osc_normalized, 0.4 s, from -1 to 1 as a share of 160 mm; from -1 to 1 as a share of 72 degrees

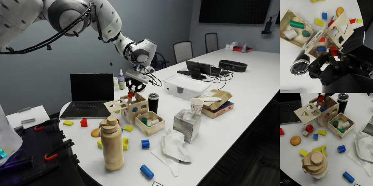R 662 73 183, -21 28 -94, -54 76 35, 28. Camera 124 -655 630, 57 69 -44, 76 -64 -1

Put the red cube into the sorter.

[-0.035, 0.049, -0.316, 0.000, 0.000, 0.000, 1.00]
